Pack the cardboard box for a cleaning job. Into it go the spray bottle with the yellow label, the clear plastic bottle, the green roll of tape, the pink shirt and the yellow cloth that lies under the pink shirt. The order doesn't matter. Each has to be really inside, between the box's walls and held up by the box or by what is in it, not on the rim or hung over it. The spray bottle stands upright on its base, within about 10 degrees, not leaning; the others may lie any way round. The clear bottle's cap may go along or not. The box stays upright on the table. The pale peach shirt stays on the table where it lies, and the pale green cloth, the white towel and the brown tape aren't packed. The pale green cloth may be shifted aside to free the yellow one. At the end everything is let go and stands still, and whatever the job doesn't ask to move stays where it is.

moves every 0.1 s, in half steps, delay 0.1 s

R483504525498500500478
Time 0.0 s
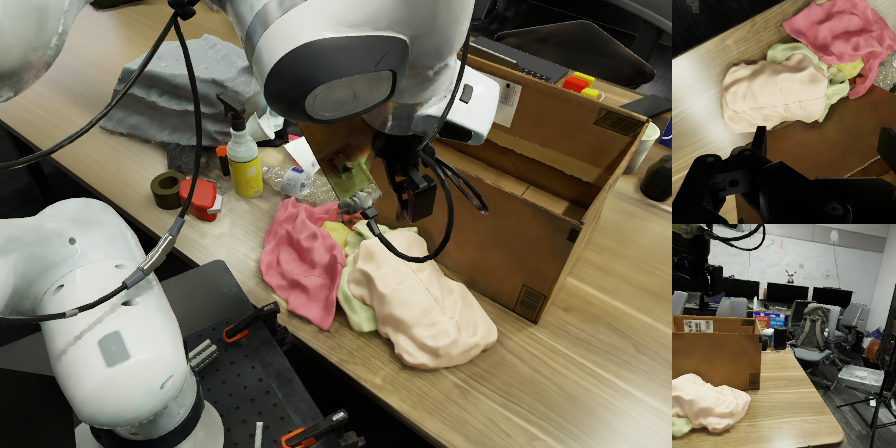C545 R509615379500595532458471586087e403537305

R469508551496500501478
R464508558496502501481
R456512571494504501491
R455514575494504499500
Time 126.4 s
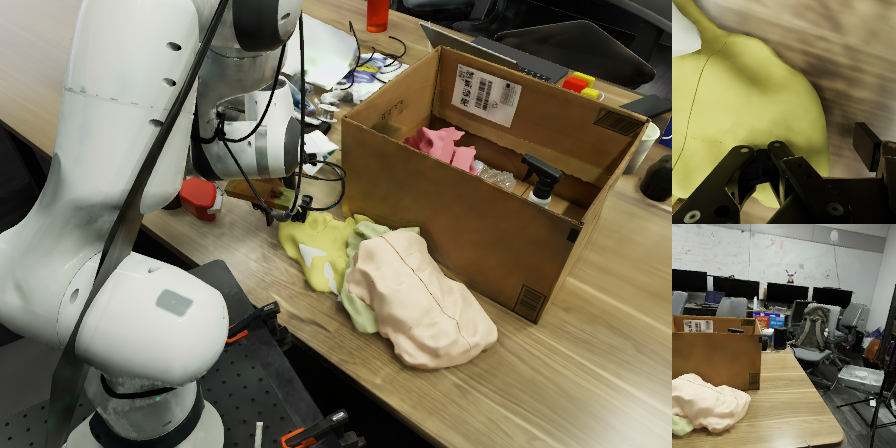C545 R464710457500600500407500536054e459554389

R497502496500500500460
R488504500500498502460
R482506501501498504467
R484510498501500504477
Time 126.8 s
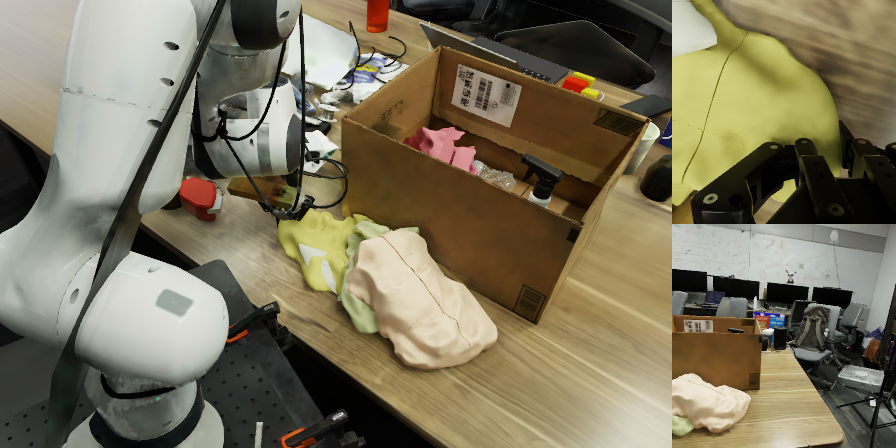C545 R465709457501600500407501536017e459553389

R491510495500500502487
R493508495500500502488
R493508497500500502488
R493508497
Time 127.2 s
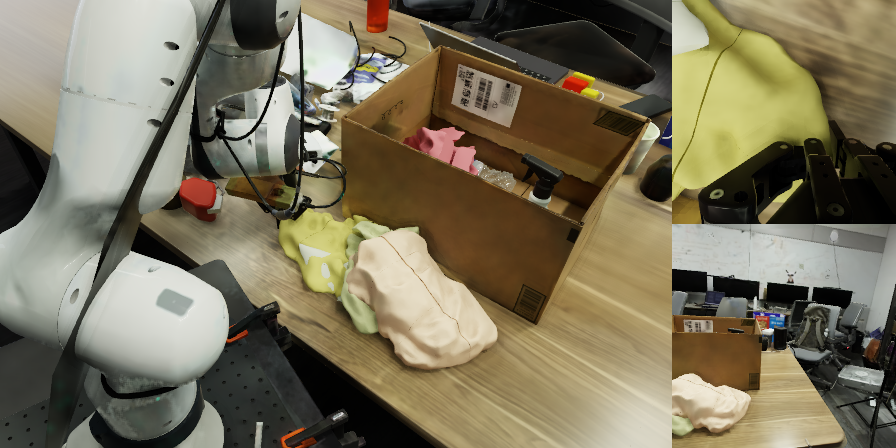C545 R464709457501600500407501536011e458553389

R493508497
R493508497
R493508497
R493508497
R493508497
R493508497
R493508497
R493508497
R493508497
R493508497
R493508497
R478500499
R464490501
R434486508
R409482511
R417484510
R417460510
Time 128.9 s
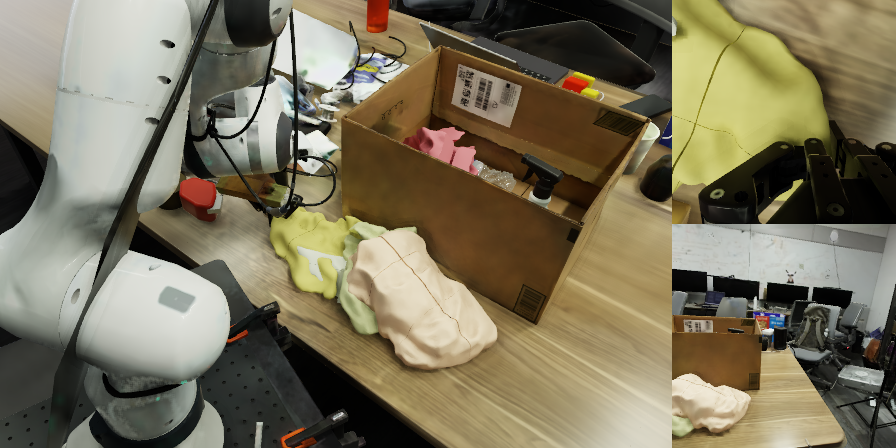C545 R458709458501600499406501535011e456553390

R425438511
R447392510
R469352509
R490322503
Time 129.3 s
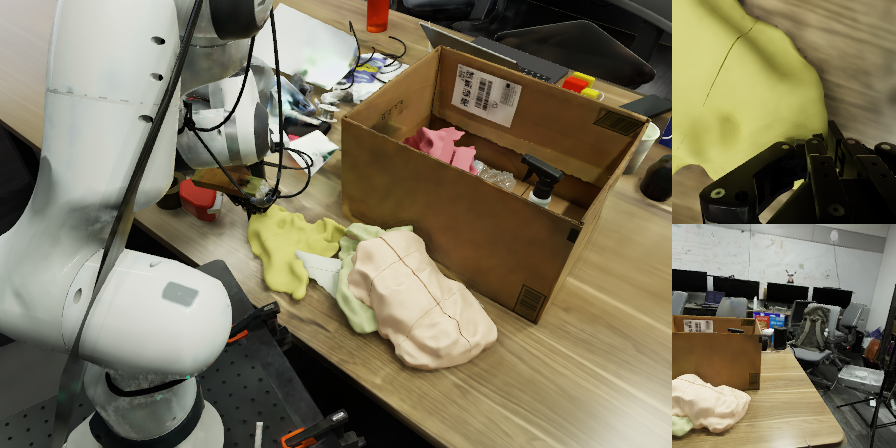C545 R448705460501600498406502535009e451551388

R499354494
R504352483
R505354479
R505340481503498506490
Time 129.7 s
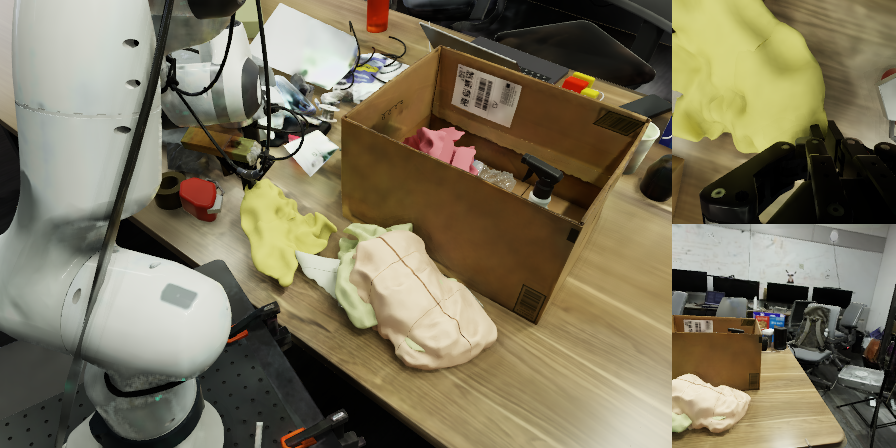C545 R448685462502600498407503537009e449541377

R510326486505498505490
R517320489505496503490
R523320495505496503490
R526324500505494503490
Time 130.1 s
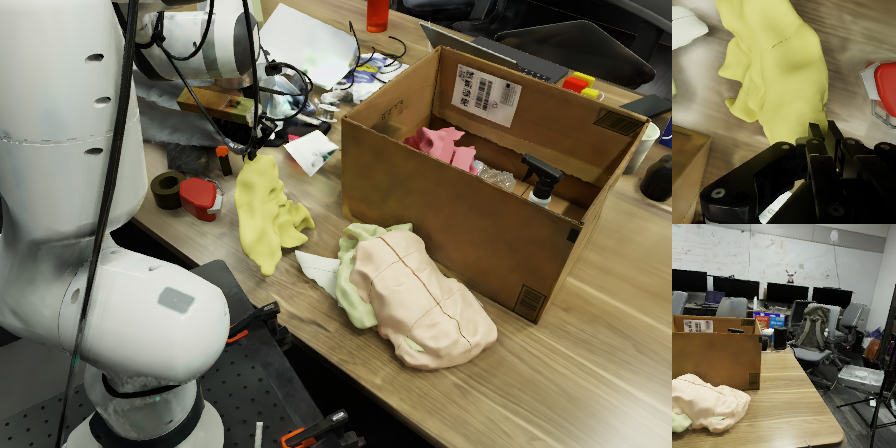C545 R451664462502600498408502538009e446533365

R529328506505494503490
R530332510505494505490
R530334512505496505491
R530336514505494505491
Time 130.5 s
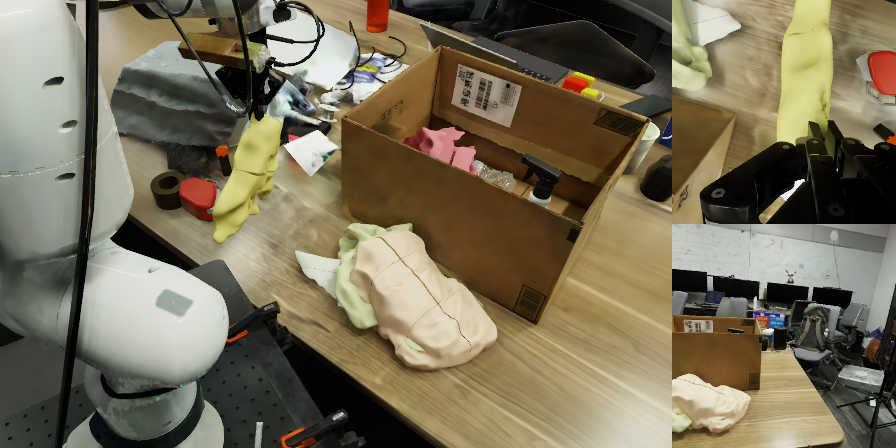C545 R457641462502600497408503538009e443529355

R533336515505494505491
R531338516505494505491
R531338518505494505491
R531338518505494507491
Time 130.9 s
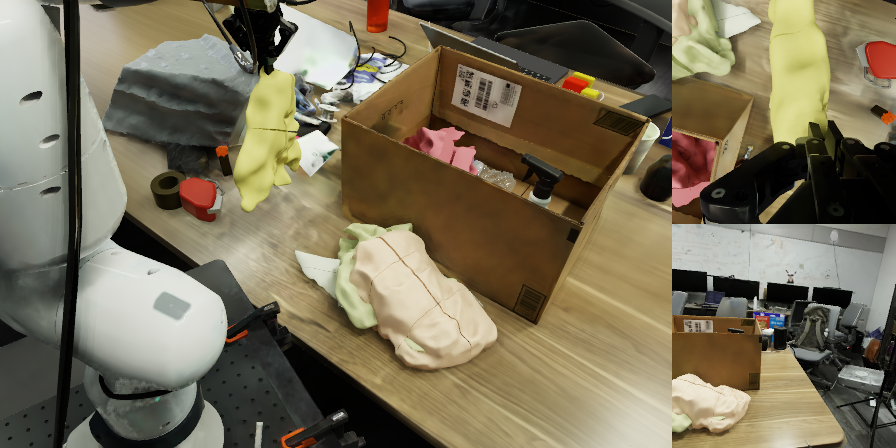C545 R464619464503600497408504539009e442527350

R527350518505494507491
R525362519507494507491
R510406515505492507491
R500444514505492507491
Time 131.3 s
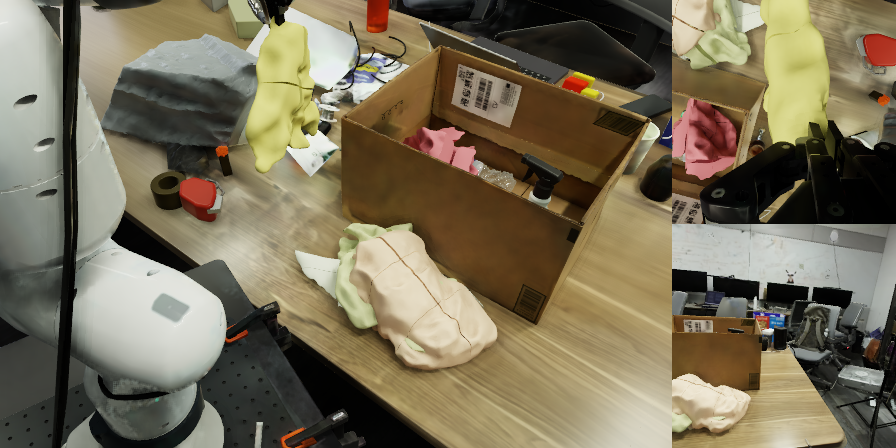C545 R469599465503600498408504539009e443527350

R492474511505492507491
R488488512505492507491
R487490510503492508491
R487488510505492507491
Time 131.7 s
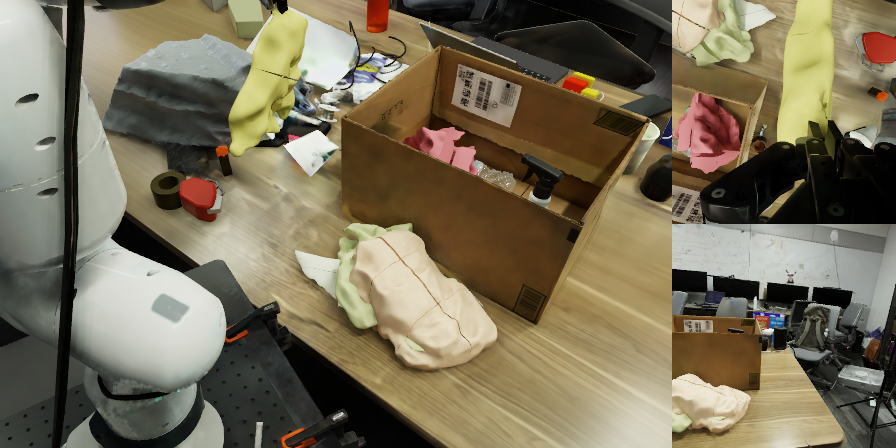C545 R470595466503600498408503539009e443527350

R491486507505494505491
R494490503503496504491
R498494500
hold
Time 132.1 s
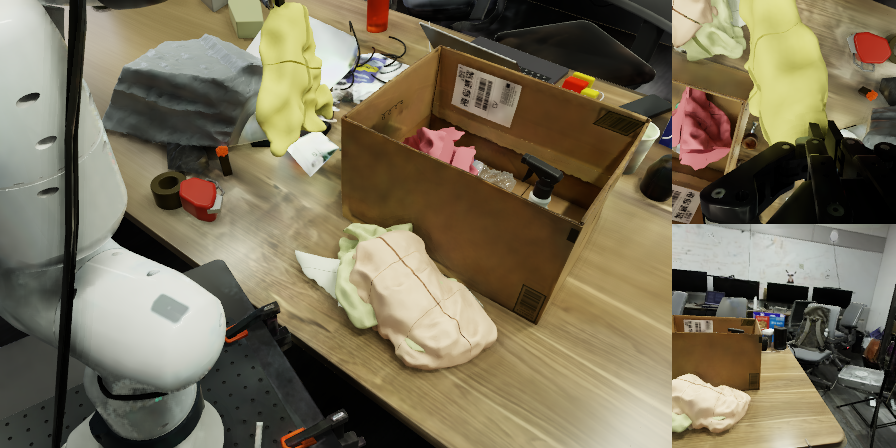C545 R469594467500600500407500536009e443527350

hold
hold
hold
hold
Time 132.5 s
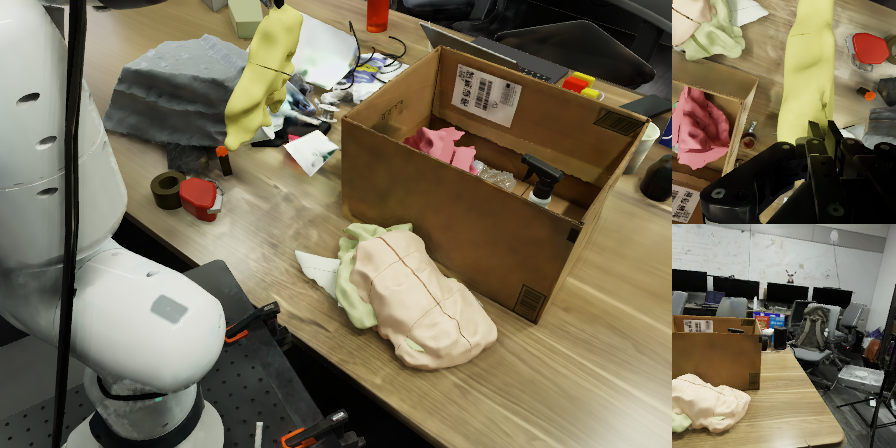C545 R469594467500600500407500536009e443527350

hold
hold
hold
hold
